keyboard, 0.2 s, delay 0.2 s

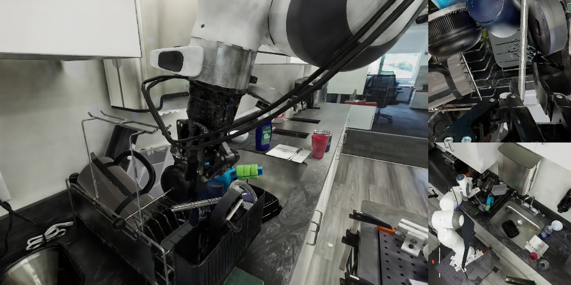R -34 181 319, -23 97 12, 61 24 -76, 28. Camera 437, 0 34 94, 100 1 0

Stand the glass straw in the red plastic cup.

> a3 f14 w2 x1
